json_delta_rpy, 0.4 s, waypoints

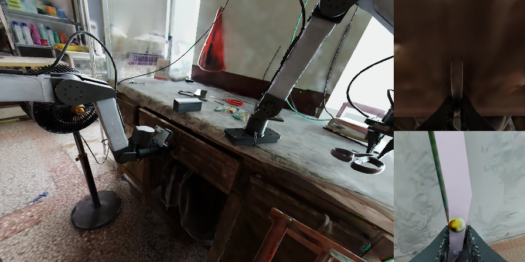R -219 -629 321, -1 -1 -100, -99 -13 1, 20. L 238 -175 74, 48 -83 -27, -86 -50 0, 9. Camera -391 -21 498, 82 -35 -44, -32 -94 15

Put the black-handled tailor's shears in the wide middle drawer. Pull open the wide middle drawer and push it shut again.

{"right": {"position": {"x": 148.3, "y": 7.4, "z": 32.1}, "rotation": {"roll": 1.0, "pitch": -1.1, "yaw": 28.4}, "grip": 0.00}, "left": {"position": {"x": -59.7, "y": 102.1, "z": 1.1}, "rotation": {"roll": 6.6, "pitch": 3.7, "yaw": 1.3}, "grip": 0.00}}
